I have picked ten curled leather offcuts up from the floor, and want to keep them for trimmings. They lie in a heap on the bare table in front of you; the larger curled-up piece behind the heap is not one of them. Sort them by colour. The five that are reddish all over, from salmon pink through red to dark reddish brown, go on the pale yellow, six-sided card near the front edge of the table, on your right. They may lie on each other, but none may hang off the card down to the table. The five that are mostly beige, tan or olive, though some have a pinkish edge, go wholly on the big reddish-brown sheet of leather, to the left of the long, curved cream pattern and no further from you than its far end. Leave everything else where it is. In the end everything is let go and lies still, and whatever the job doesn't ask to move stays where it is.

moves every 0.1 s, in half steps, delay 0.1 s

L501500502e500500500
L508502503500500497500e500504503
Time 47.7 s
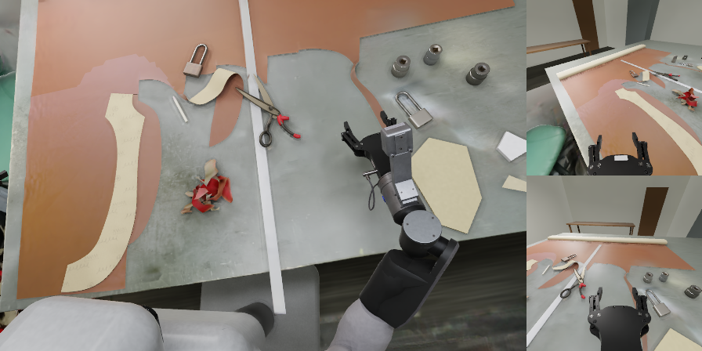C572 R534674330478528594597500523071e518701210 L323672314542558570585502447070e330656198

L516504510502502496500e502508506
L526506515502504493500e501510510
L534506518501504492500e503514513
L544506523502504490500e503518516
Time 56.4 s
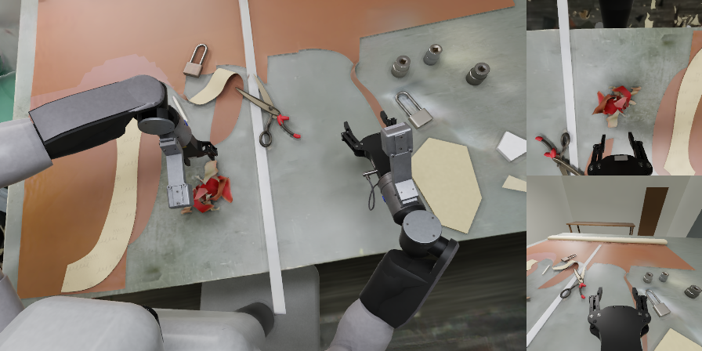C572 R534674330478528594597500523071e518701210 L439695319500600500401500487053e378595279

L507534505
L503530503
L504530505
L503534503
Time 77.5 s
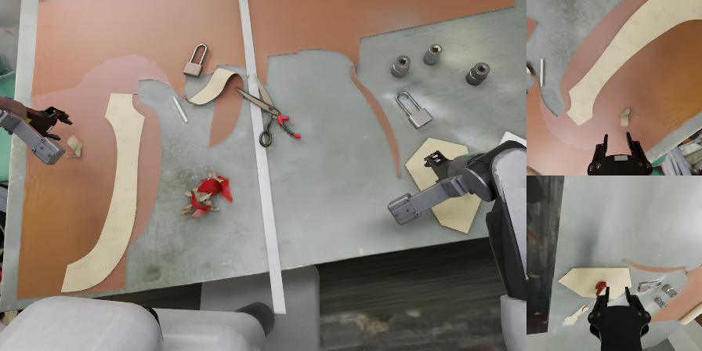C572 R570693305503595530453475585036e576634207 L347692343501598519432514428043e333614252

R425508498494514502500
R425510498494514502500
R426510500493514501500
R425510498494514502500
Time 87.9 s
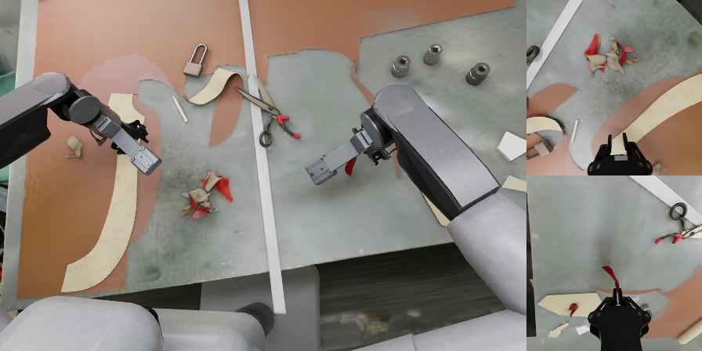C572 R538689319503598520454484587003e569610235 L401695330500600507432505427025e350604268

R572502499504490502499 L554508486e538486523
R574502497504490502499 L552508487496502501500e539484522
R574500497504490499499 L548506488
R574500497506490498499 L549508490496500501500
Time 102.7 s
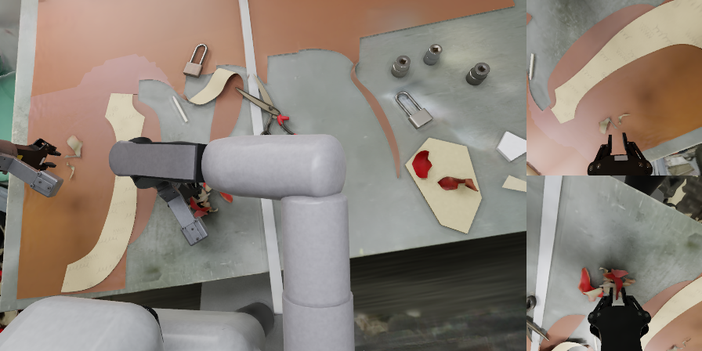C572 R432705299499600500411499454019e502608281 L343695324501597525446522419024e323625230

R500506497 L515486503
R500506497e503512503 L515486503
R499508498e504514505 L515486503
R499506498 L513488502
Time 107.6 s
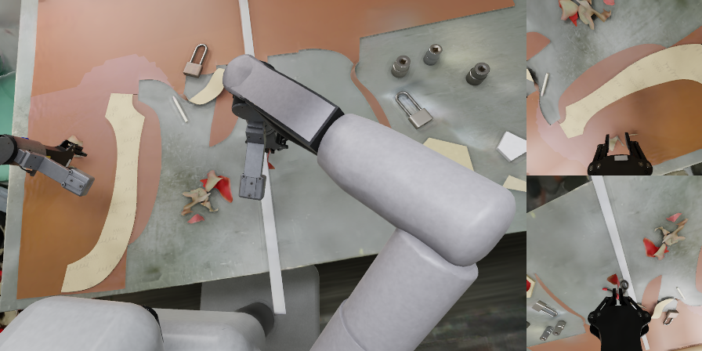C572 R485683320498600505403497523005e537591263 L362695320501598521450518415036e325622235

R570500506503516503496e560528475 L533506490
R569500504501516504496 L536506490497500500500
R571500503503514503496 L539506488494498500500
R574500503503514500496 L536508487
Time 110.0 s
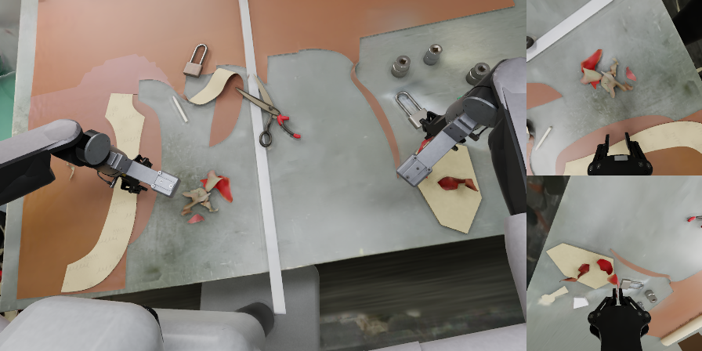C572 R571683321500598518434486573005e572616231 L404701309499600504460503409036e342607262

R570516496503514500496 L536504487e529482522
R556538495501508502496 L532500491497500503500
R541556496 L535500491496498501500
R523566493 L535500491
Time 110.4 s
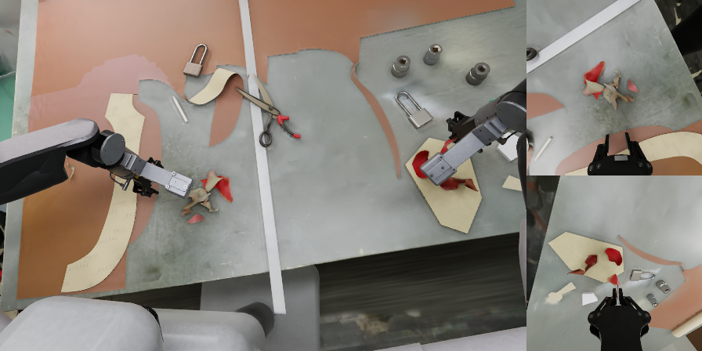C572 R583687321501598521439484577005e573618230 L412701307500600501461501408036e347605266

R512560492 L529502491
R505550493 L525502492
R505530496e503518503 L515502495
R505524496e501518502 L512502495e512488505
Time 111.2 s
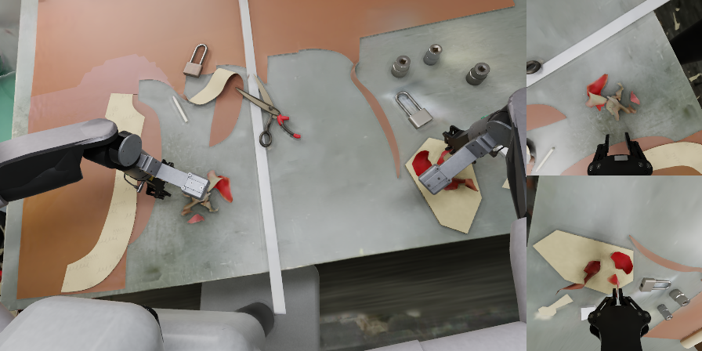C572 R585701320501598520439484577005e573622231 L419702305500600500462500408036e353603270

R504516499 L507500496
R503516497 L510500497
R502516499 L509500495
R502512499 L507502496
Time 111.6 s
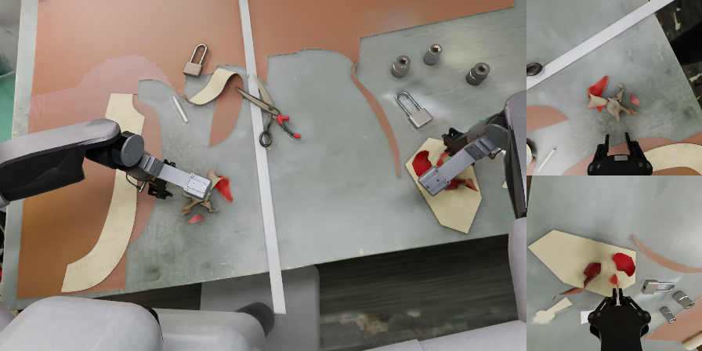C572 R585704320500598521439484578005e573622231 L420701305500600501462501408036e353603270

R502506499 L503502497
L503502497
hold
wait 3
R500490500500500500521 L509512492500502500494
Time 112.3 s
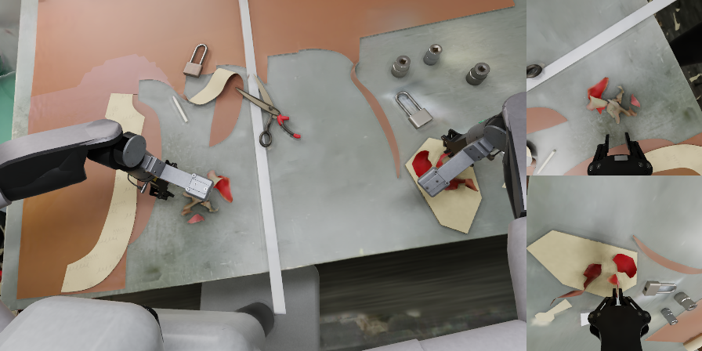C572 R586705320501598520439484578005e573622231 L421702305500600501461500408036e354603271

R500480500500500500521 L518524487500502500494
R497466500500500500516 L518532484
R494456500 L515532487
R488454502 L508524491
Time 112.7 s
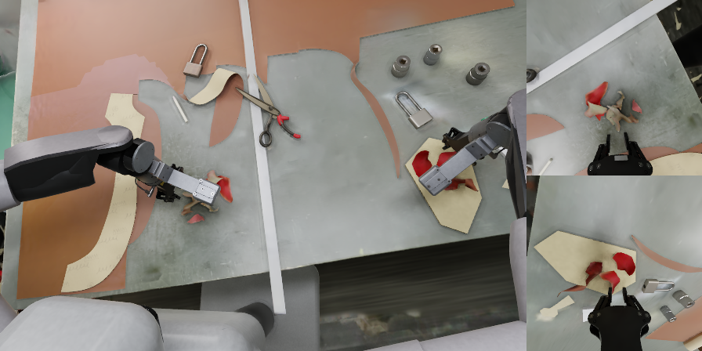C572 R585701319501598519439485578024e573622231 L423706303500600501461501408031e356605273

R484458503 L503516495
R481466503 L502512499
R488480502 L500508500
R488486502 L498506501
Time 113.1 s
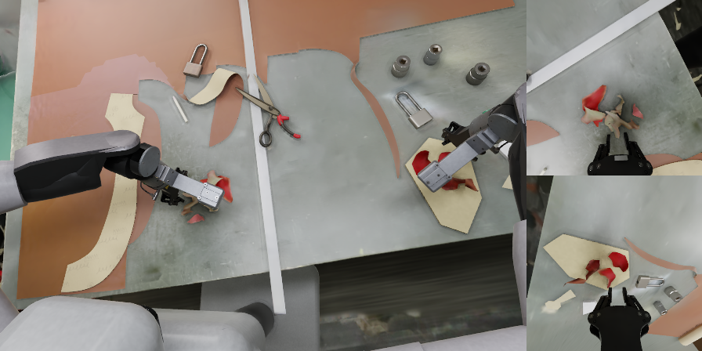C572 R583694320501598520439485578024e573621229 L425709302500600500461500408031e357607274

R487486500 L498504501
R486486502 L497504500
R487488500 L498504501
R489490499 L498504501
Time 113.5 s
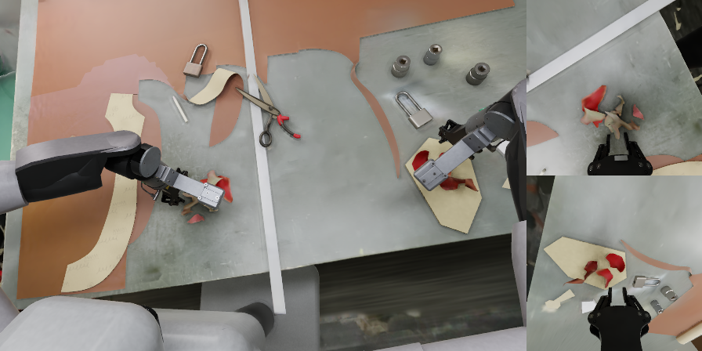C572 R580692320501598520439485578024e573620229 L425710302500600500461500408031e357607275

R490488501 L498506501
R490488501 L498504501
R493492501
R496494501
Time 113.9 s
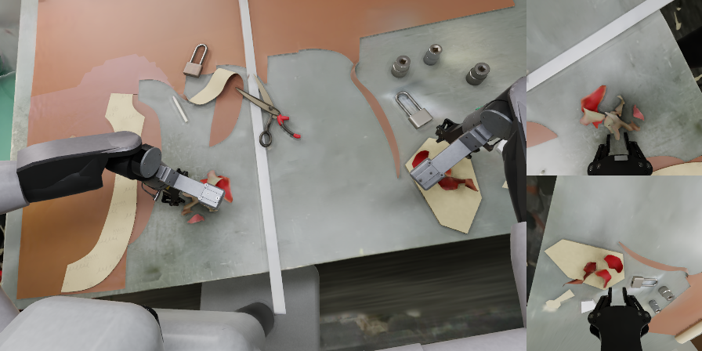C572 R578690320501598520439485578024e573620229 L425710302500600500461500408031e357608275

hold
hold
hold
hold
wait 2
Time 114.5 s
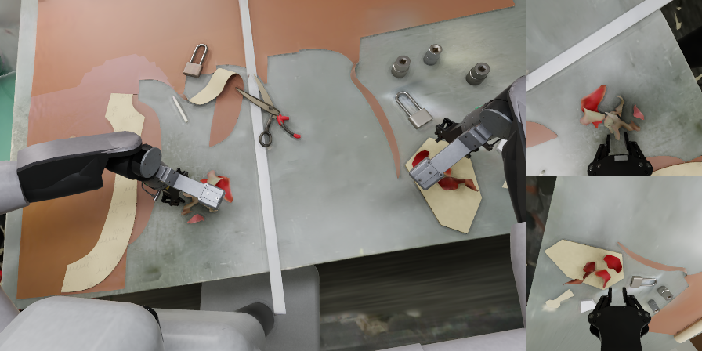C572 R578690320501598520439485578024e573620229 L424710302500600500461500408031e357608275

hold
L500504500500500500470
L500508500500500500470
L499506498500498500481
L499502498500500500491
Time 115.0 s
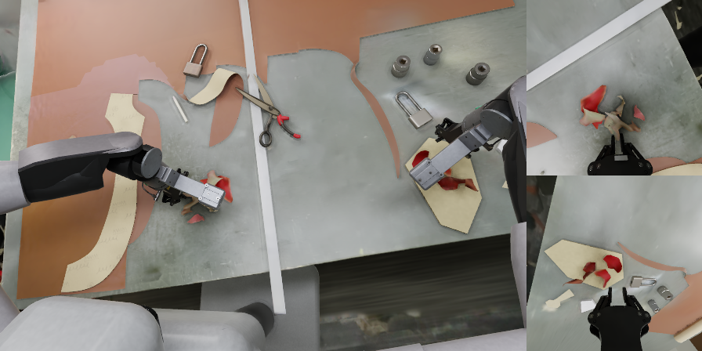C572 R578690320501598520439485578024e573620229 L424711302500600501461501408011e357608275

L499502498500500500491
L500502500500500500491
L500490500
L499480498
L497470500
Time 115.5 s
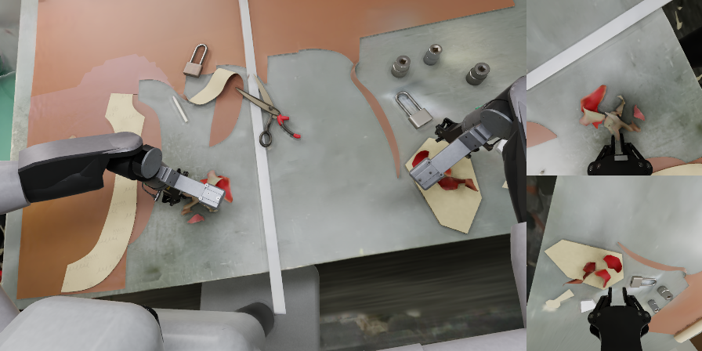C572 R578690320501598520439485578024e573620229 L424710302500600501461500408011e357608275

L497466503
L482458507
L468454509
L441446516
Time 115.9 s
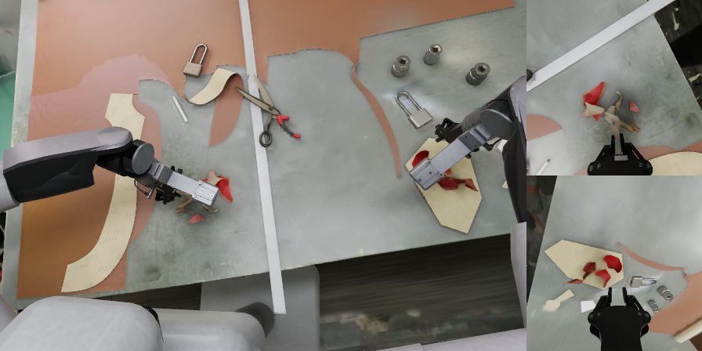C572 R578690320501598520439485578024e573620229 L422704302499600500461500408011e354604272

L423442521
L449462517
L484484509
L500496500
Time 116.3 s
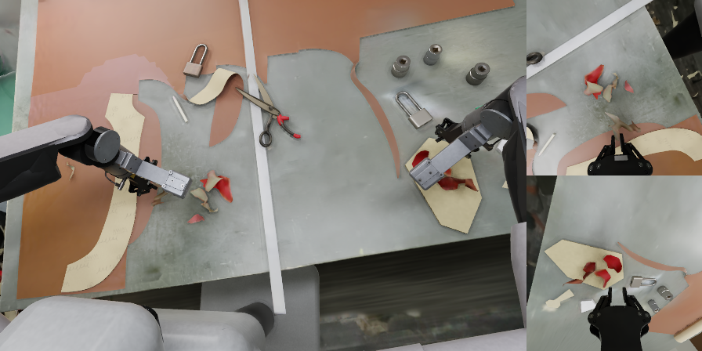C572 R578690320501598520439485578024e573620229 L411696305500600501461500408011e347601264

L500496500
L500496500
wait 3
R471504493498504501500 L482500510
R444506487497508500500 L464500523
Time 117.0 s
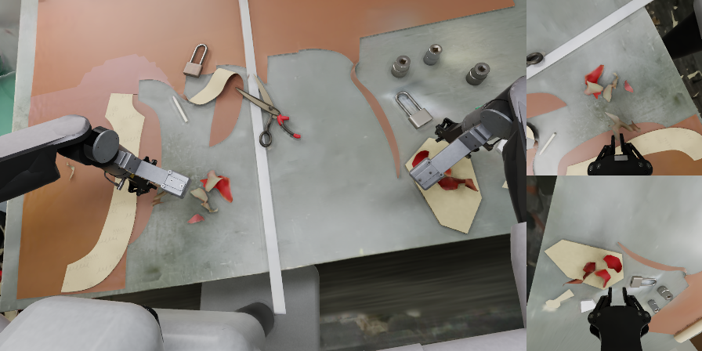C572 R577690320501598520440485579024e573620228 L410696305500600501461500408011e347601263

R429506484497508500500 L453502532503498500491
R429506484497508503500 L453502532506498500491
R429506484497508503500 L455502530
R430506483498510501500 L455502530503498500491
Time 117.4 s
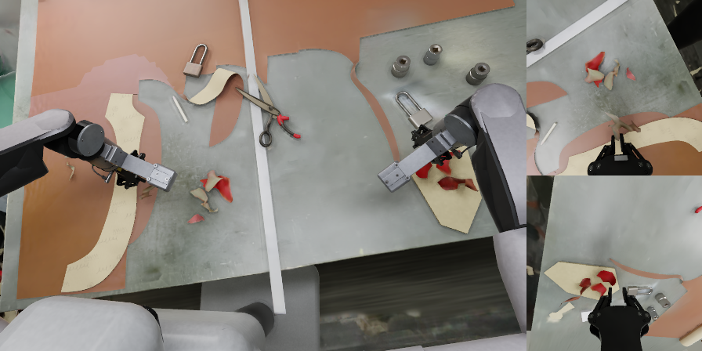C572 R564691317501598518446486583024e574621227 L402696311500600502460502408011e343602260

R429506484498508501500 L455502530
R429506484496508501500 L454502529504498499491
R429506484496508501500 L454502529
R429508484497508500500 L454502529504498499491
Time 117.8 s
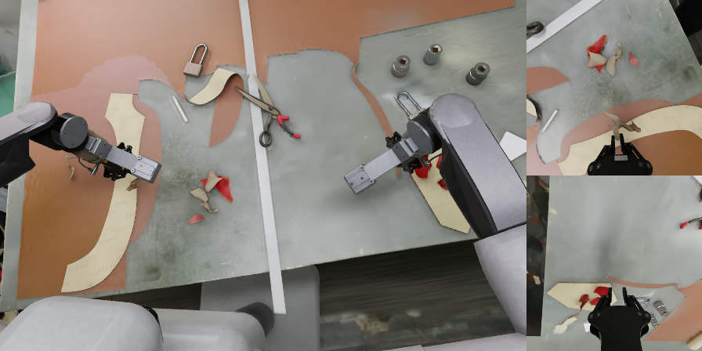C572 R551692313501599516454487588024e574620228 L394697316500600505460504408011e340604258

R430510483497508500500 L453502532
R429508484497508500500 L454502529503498500491e482524489
R427508486497508500500 L452502527503498500491e482526489
R427508486497506500500 L455504525503498497491
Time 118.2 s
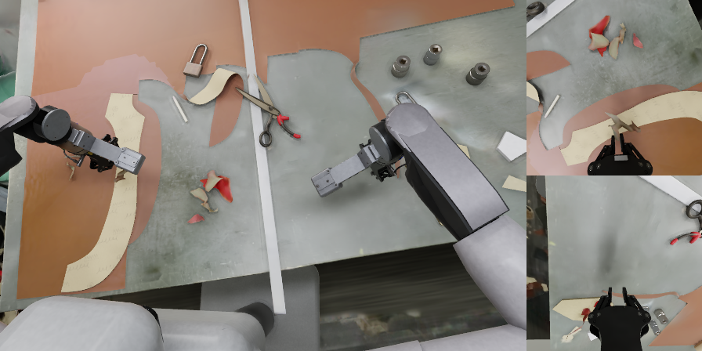C572 R537694310502599514461488591024e572618232 L384697322500600507461506408011e338606255

R429508484496506501500 L454504526
R429508484497508503500 L451504523503498500491
R429508484498508501500 L450506522
R428508483497508500500e474466540 L450506522503498500491
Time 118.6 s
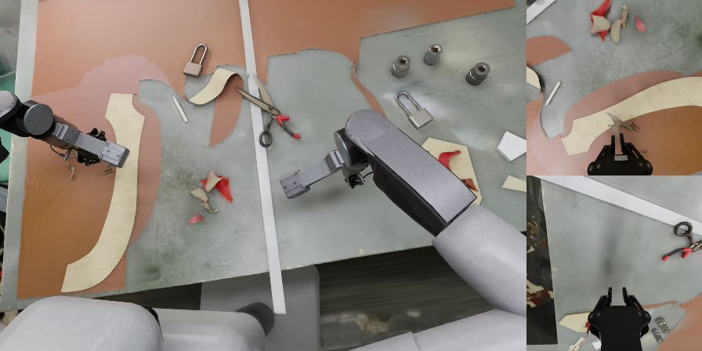C572 R523695307502599511468490594024e570615238 L376697327501600509461509408011e335609253

R427508486497508500500e468464546 L449504520504498502491e487522488
R434506488497508497500 L447506518e487524488
R432508485497508500500 L452506517503500497491
R429510484497506500500 L449504517
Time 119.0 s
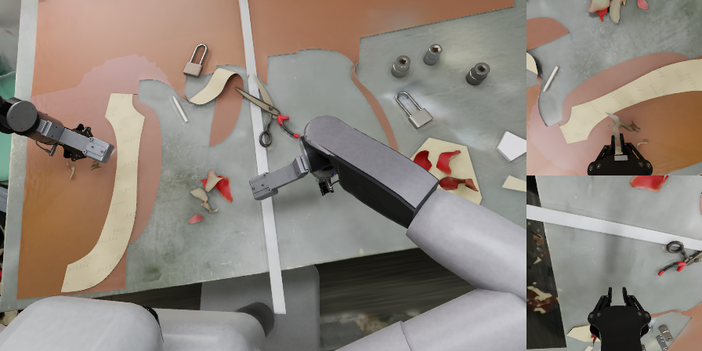C572 R509696304502600509476492597024e564610246 L366698331500599512461511409011e333612251

R430510483497506500500 L448504516504498499491
R429510484497508500500 L446504514
R428510483497508500500e458490549 L447506511
R428510483497506500500e456492548 L447504511503498500491
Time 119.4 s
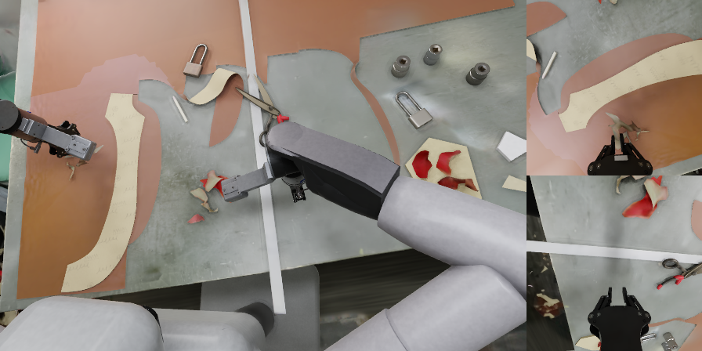C572 R495697301502600507483494598024e558609255 L356698334501599514460513409011e332614249

R430508486497506500500 L446506507
R429510484498508501500 L446506504503498500491
R427510486498510501500 L444504505
R428510483496508501500 L446504504503498500491
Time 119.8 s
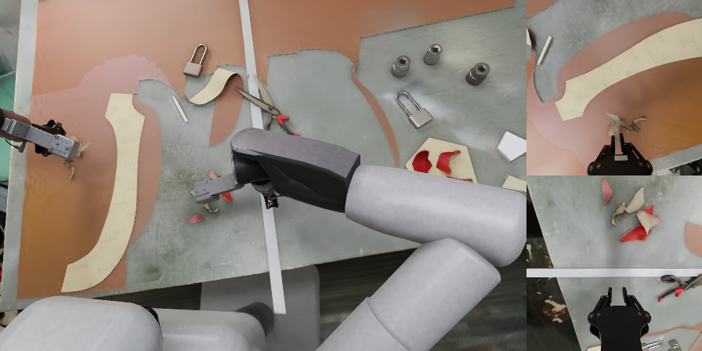C572 R481699297502600505491495599024e550609264 L346698336501599516461515409011e330615247

R426510484496508501500 L444504503506498500491e490520485
R426510484497508503500 L445506500e490520485
R425510483497508503500e429468531 L446506501
R433506489499508498500e423452526 L446504504503500500491
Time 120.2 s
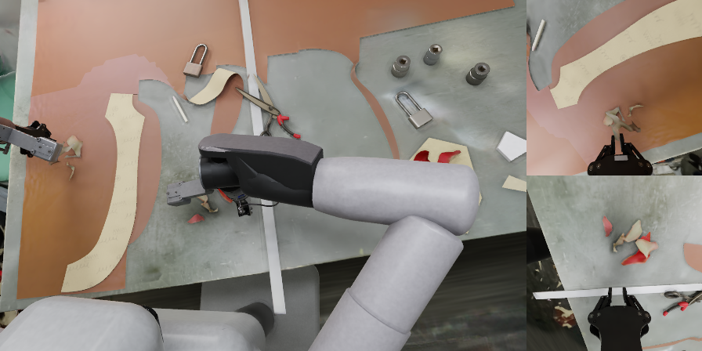C572 R466700293500600501498499600024e540612272 L335699336501598518461517410011e329618245

R435504495500508497500 L446506504
R433504492502508499500 L446508501
R459504495e450472509 L465508499
R463502497 L472512501
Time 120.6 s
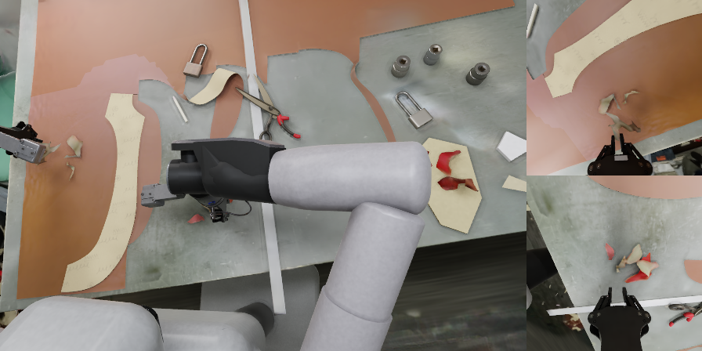C572 R453701290500600500505500600024e526606277 L325699337501598520461519410011e329619245

R462500498 L473516502
R457502492e449480504 L470520499
R472502495e459468495 L484514500
R483500504 L490514501
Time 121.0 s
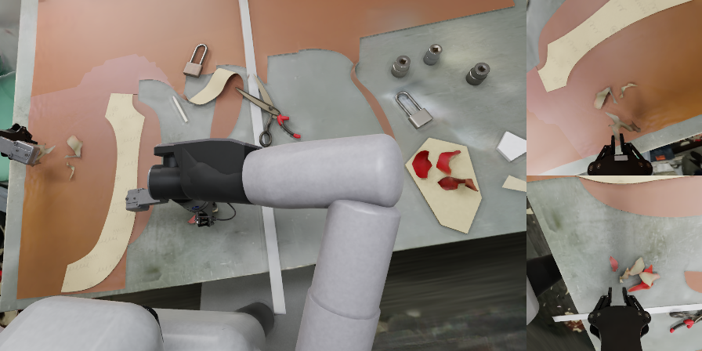C572 R446701289500600500505500600024e518603278 L320702337501598520461519410011e329620246

R481500503 L494516502
R479502497e464472491 L494518500
R480502496e460462487 L494514500
R488500505 L496512501
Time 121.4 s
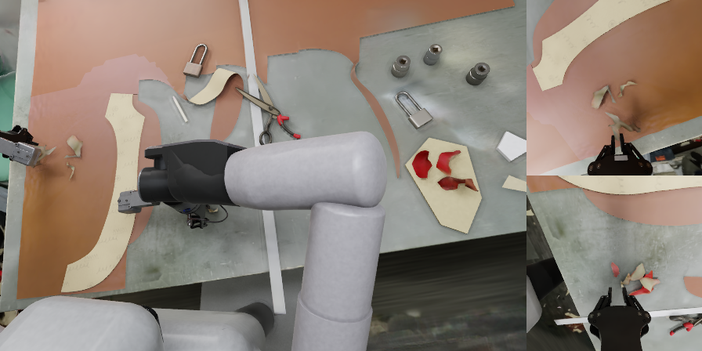C572 R442701288500600500505500600024e512599277 L319704337501598520461519410011e329620247

R488500505 L496512501
R487502500e470476489 L497512500e500514503
R486502499e467472486 L497512500e498514501
R493500504 L499510498
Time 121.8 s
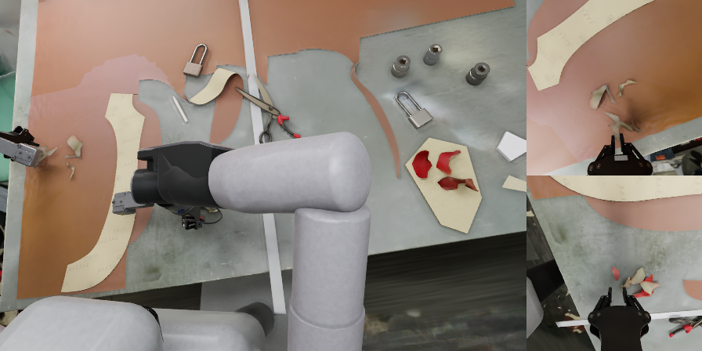C572 R439701287500600500505500600024e507594275 L318706337500598520460518410011e329621247

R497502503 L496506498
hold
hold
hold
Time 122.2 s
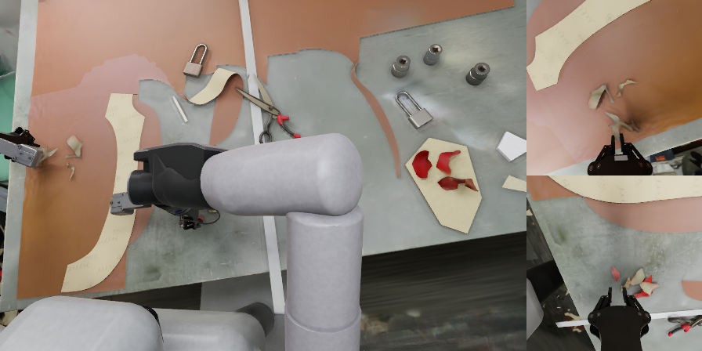C572 R439701288501600501505499600024e505593274 L318707337501598520461518410011e329622247

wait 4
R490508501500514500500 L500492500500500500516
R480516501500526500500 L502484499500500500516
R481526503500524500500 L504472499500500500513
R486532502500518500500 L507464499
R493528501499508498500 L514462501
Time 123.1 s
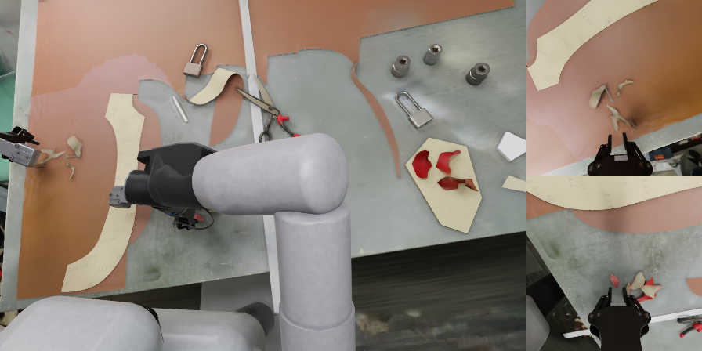C572 R435704288500600501520499598024e501594275 L318704336500598519460517410025e329621247

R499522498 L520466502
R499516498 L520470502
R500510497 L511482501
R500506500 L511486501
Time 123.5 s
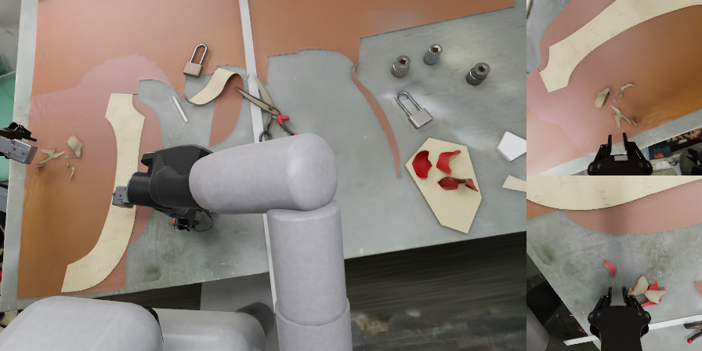C572 R435708288501600500522500598024e499596276 L321698336500598519460517410025e328620245

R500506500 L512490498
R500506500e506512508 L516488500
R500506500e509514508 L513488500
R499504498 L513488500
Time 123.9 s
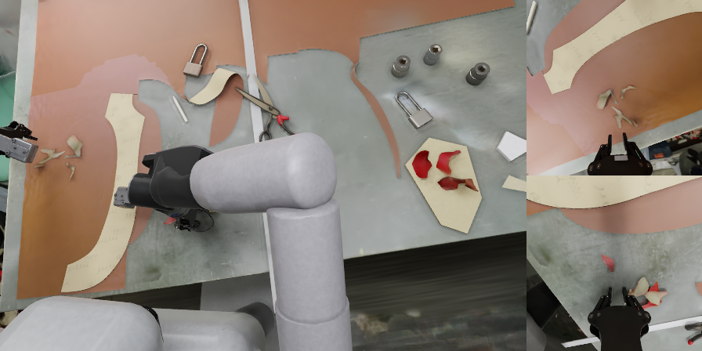C572 R435710288501600501522499598024e499597277 L323696336500598519460517410025e328620244

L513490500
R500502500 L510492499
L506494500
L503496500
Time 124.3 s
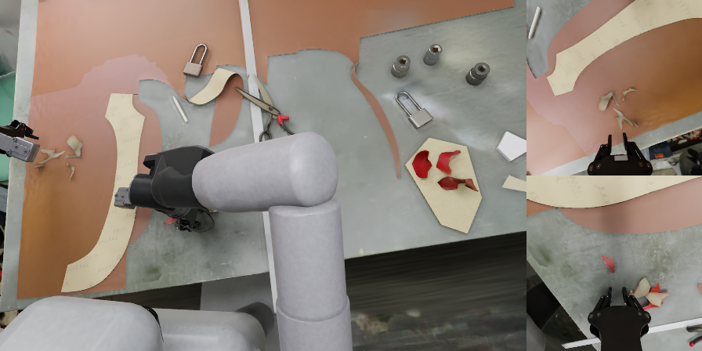C572 R435710288501600500522500598024e499598277 L325695336500598519460518410025e328620244

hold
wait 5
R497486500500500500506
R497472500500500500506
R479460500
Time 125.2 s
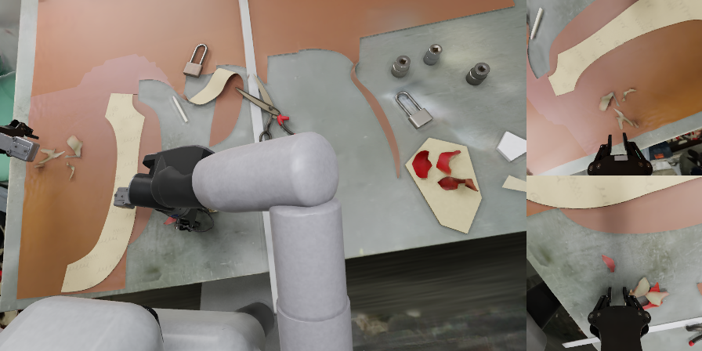C572 R435709288501600500522500598027e499598277 L325695336500598519461518410025e328620244

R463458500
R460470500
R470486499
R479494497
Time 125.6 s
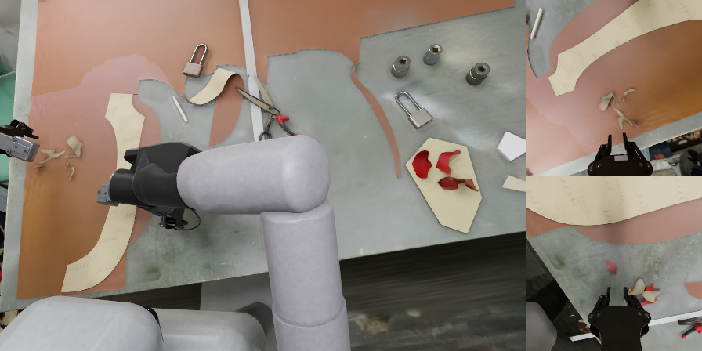C572 R429703288501600500522500598029e496595275 L325695336500598519461518410025e328620244

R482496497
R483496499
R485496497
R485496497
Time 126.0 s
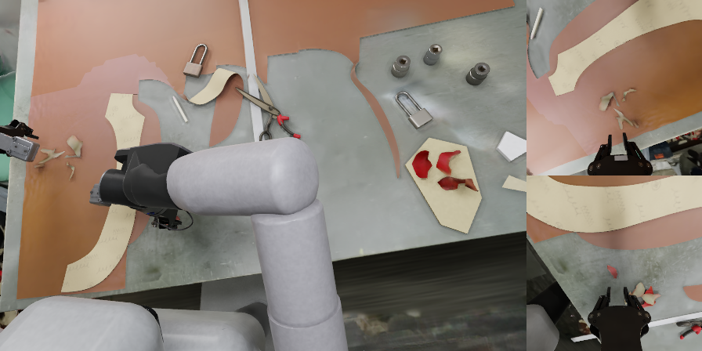C572 R426702288501600501522499598029e493596275 L325695336500598519461518410025e328620244

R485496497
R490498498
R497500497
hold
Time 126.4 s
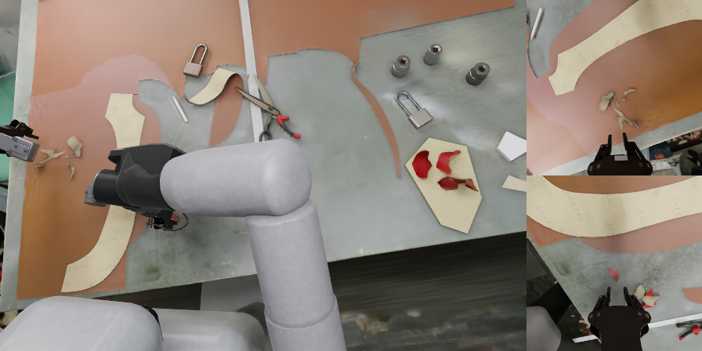C572 R423701288501600501522499598029e491596275 L325695336500598519461518410025e328620244

hold
R489512499500488500500
R482522500500476500500
R479526494497478500500
R486522493497486500500
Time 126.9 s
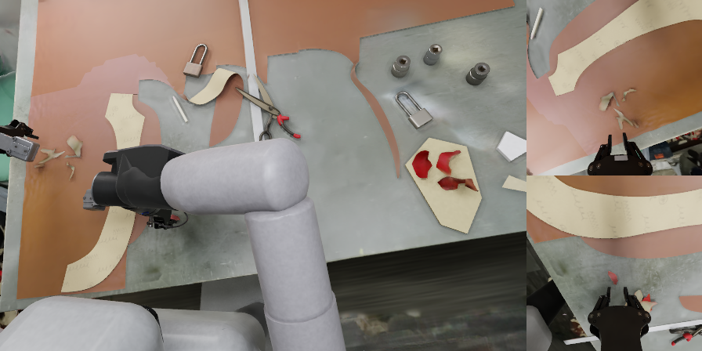C572 R422704289501600502511498599029e491599276 L325695336500598519461518410025e328620244

R490520495498492501500
R493518495
R495516497498496501500
R496510498
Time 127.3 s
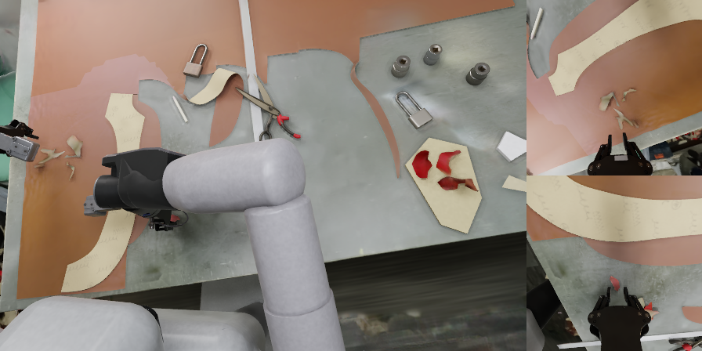C572 R420707288500600501506499600029e490604278 L325695336500598519461518410025e328620244

R497510497
R496514498
R497512500
R499506498
